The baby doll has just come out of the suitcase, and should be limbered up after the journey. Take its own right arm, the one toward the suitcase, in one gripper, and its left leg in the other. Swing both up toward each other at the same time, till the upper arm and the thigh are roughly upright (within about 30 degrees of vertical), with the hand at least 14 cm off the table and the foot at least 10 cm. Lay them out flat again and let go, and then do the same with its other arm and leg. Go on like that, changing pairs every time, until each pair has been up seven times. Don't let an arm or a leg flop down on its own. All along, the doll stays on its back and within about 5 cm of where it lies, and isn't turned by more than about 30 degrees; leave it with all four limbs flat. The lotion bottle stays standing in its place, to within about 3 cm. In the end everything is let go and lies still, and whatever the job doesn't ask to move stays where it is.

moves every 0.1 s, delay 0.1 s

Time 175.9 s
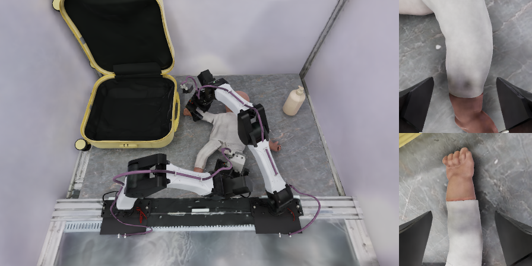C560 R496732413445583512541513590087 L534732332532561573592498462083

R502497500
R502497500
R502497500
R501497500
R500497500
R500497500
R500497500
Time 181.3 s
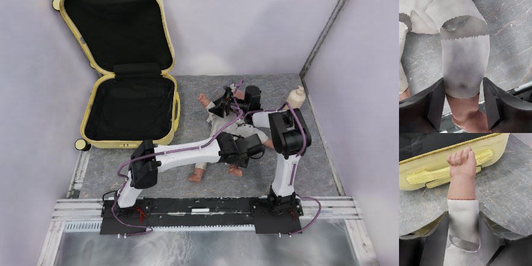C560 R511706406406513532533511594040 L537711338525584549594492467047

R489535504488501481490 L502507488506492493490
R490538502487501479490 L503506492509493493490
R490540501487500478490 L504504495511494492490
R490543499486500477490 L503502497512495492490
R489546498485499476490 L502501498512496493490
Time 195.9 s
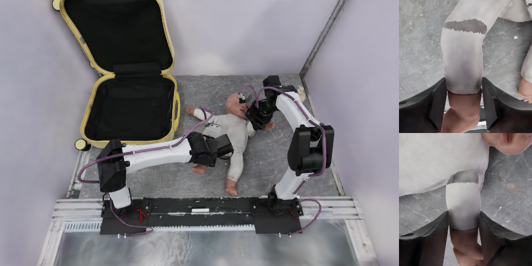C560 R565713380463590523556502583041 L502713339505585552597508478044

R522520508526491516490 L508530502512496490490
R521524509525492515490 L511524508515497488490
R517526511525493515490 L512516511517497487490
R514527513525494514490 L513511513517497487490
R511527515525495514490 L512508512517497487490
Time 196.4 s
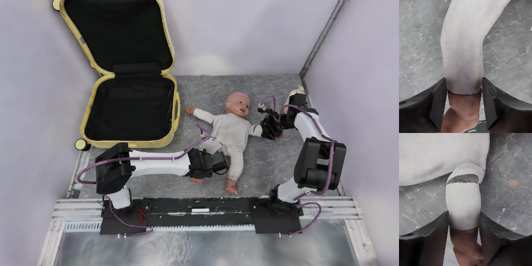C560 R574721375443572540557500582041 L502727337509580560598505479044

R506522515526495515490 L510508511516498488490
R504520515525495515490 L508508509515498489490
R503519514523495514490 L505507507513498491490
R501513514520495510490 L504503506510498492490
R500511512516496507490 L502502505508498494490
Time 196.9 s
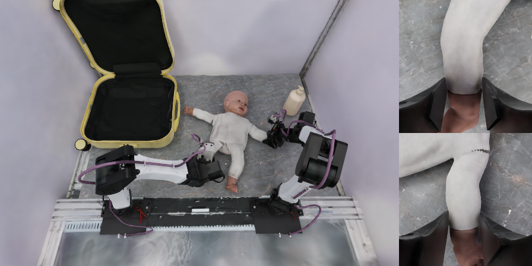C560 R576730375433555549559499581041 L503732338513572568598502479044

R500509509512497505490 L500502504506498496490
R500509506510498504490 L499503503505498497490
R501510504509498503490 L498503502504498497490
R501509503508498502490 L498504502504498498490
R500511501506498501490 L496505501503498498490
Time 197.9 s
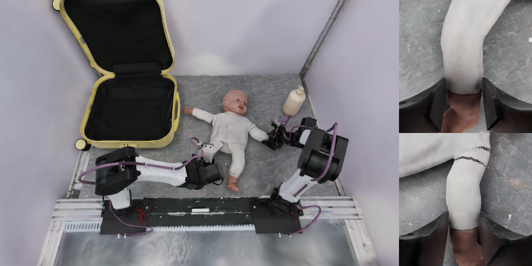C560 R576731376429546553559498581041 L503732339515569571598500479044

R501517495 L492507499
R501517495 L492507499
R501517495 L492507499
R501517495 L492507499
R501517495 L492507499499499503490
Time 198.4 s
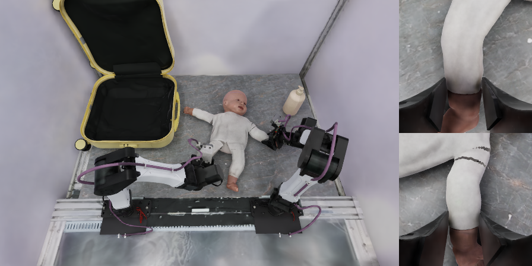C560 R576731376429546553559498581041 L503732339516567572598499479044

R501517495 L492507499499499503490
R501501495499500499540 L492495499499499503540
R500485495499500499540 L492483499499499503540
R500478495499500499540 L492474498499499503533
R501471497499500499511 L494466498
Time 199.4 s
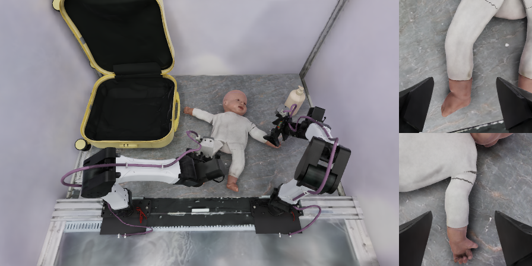C560 R578708380430546555558492581087 L505710335519567572598495478082

R502467504494500503500 L481464473499498507500
R501480501493500503500 L479476479500498508500
R500490499493500503500 L481483485500497507500
R499502497493500503500 L483489493501497506500
R498508496493500503500 L486491498501497505500
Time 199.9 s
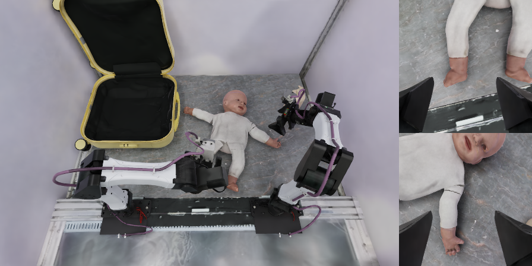C560 R579698383430546555558492581087 L503704327517569571598498479082

R499510497494500503500 L489492500502498504500
R500509499495500502500 L492492500502499503500
R500509500496500502500 L493492500502499502500
R500508500496500502500 L494492500
R500507500497500501500 L494493501
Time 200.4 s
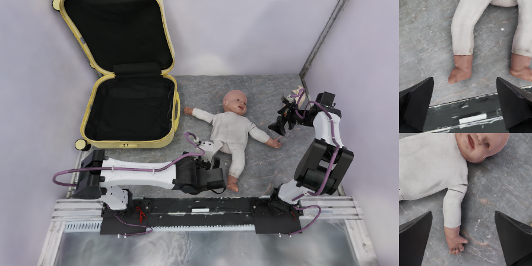C560 R579699382429547553558496581087 L501703327515569571598500480082

R500504500 L496494501
L497497501
L499498500
hold
hold
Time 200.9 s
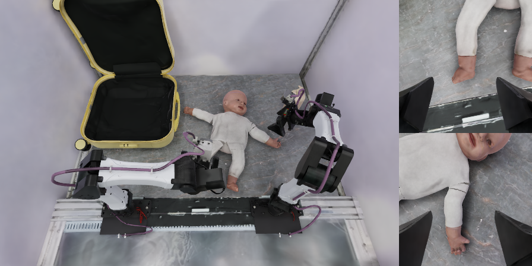C560 R579700382429547552558498581087 L500702328513568572598501481082

hold
hold
hold
hold
hold
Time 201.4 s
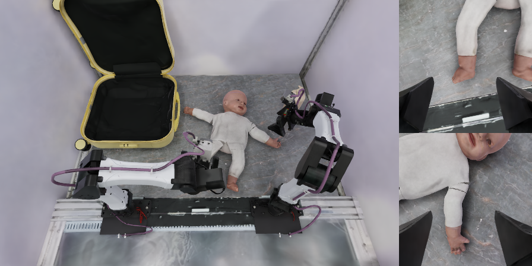C560 R579700382429547552558497581087 L500701327513568572598501481082

hold
hold
hold
hold
hold
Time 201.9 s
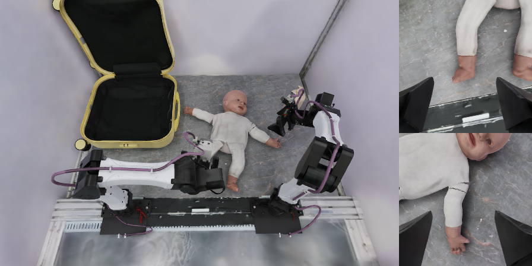C560 R579700382429547552558497581087 L500701327513568572598501481082

hold
hold
hold
hold
hold
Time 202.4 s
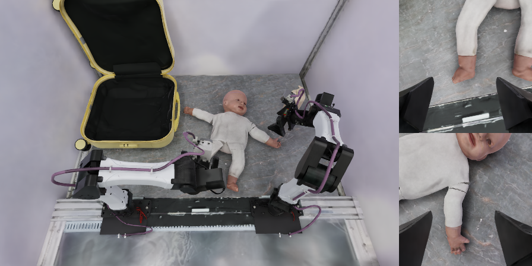C560 R579700382429547552558497581087 L500701327513568572598501481082

done
